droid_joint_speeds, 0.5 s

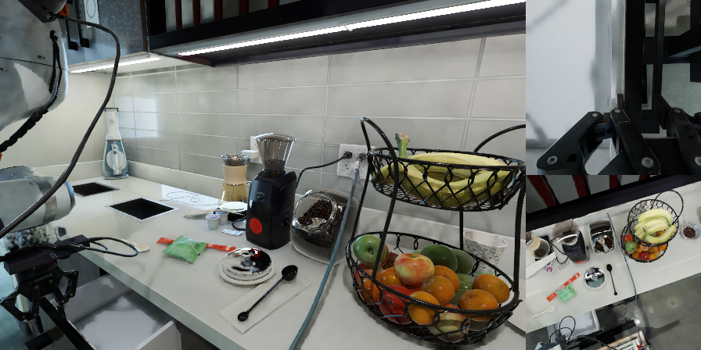R joints 25 21 11 -160 -60 161 8, 197 171 -59, -2 -28 -96, -100 4 1, 37. Camera 13 -479 402, 84 49 -22, 51 -86 3

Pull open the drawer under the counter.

[-0.04, 0.00, 0.06, -0.03, 0.08, 0.00, -0.06, 0.58]
